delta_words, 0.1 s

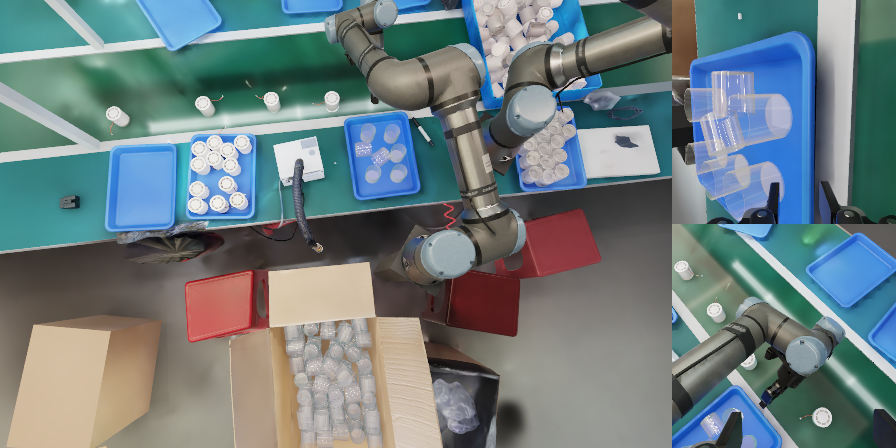R 241 602 709, -41 87 27, 56 1 83, 87. L 146 1142 677, 9 64 -76, -8 77 64, 30. Camera 1216, 0 98 17, 100 0 0

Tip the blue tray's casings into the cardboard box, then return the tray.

L right 2 down 2 away 3 tipaway 0 open 1
